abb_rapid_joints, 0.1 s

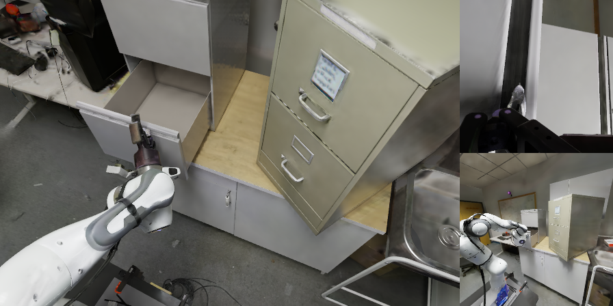R joints 5 -25 0 -150 137 124 -65, 544 169 377, 75 63 20, -26 0 96, 87. Camera 114 -339 1104, 50 23 -83, 44 -90 1
MoveAbsJ [5.2,-25.4,0.2,-149.7,137.2,123.9,-65.2], vmax, fine, tool0;
g_MoveTo 87.4;

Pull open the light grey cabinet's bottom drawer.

MoveAbsJ [5.7,-31.7,0.0,-152.5,136.7,124.0,-63.3], vmax, fine, tool0;
g_MoveTo 86.9;
